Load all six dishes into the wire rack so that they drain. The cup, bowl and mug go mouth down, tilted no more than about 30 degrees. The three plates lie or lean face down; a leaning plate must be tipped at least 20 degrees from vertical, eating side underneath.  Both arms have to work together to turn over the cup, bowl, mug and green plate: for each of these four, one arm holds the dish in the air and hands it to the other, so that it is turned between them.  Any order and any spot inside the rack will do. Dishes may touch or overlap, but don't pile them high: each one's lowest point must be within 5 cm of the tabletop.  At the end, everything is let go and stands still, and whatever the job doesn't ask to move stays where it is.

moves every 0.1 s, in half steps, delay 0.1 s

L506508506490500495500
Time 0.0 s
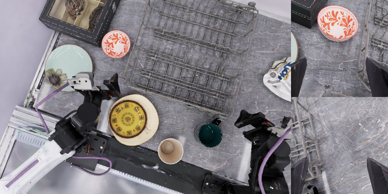C584 R594687254537550578582523447085 L461683294512525596597477494085

L511516513482502489500
L506526536463494483500
L498526556450486477500
L488526584439476468489
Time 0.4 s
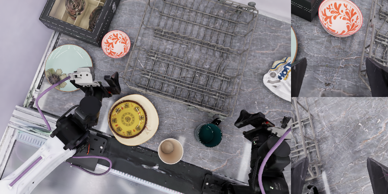C584 R594687254537550578582523447085 L460687298509536593597475500085

L487530599430470462489
L488528601434472461477
L492522596442476460484
L498510568461484467474
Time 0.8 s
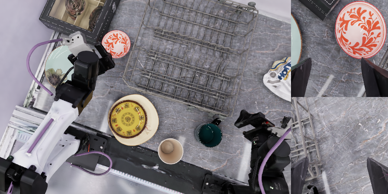C584 R594687254537550578582523447085 L455693315499566575590469529066

L500504549472488474484
L503500520483494482488
L504496505492496488500
L502492499497498492500
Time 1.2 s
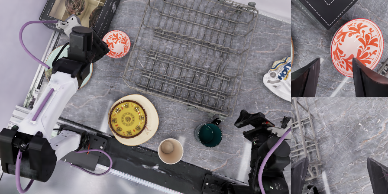C584 R594687254537550578582523447085 L455696323502576565584464540045

L500490500
L499490503
L497488503
L497488503
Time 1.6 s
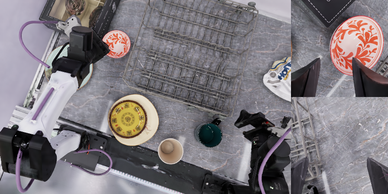C584 R594687254537550578582523447085 L455696322503577564584463540045

L497488505
L499488504
L499490504
L499494503
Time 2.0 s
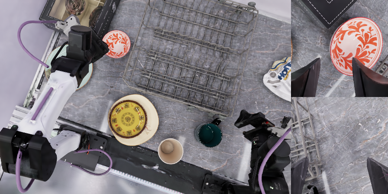C584 R594687254537550578582523447085 L455695323503577564583462541045

L498496501
L500496500
hold
hold
hold
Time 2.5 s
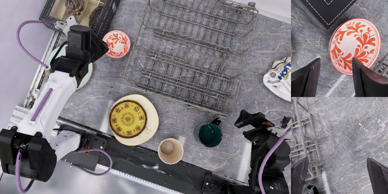C584 R594687254537550578582523447085 L455695323504576564583462541045

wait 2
R482492504506500513500 L501504504
R465486510513500525500 L501510510503500501500
R434460518524498547500 L502524512
R410434528536496562500 L503538516
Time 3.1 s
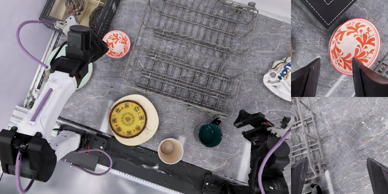C584 R592687254534550579580528448085 L455694323504576565583462541045

R385402535547494581500 L505558515
R368372540555492593500 L506580506496500501500
R359348539558488603495 L507578502494500502500
R356334536558486609495 L510566503
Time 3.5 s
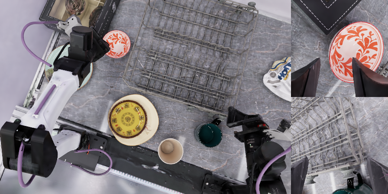C584 R576679257514545588567561458085 L455700325504576565583461541045

R362326530554484610494 L510546505499500503500
R367320524552482611500 L510538503
R383330516545482603500 L508532499
R396344512540482592500 L505530496
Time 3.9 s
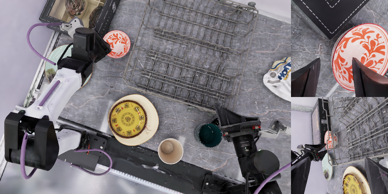C584 R555662260489528595533592477079 L456704326504576565583461541045

R425370509531486572500 L503530495
R446392508525490555500 L502530493
R473416507518496536500 L502530493495500504500
R487430504517498524500 L501530491495500504500
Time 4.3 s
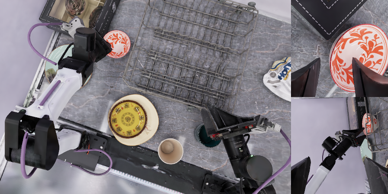C584 R543652261475515596505599486079 L456704326504576565583461540045

R497434503517500518500 L501528491495500504460
R499438503515500512500 L501516496497500503460
R499444503514500510500 L500504500500498500468
R499446503513500508500 L501496504
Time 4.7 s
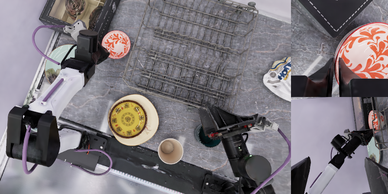C584 R542650261474512596499599487079 L456708325503578563583464542005

R498454501513500506500 L501496504
R498472501508500504500 L501496504
R500488500 L501496504
L501496504
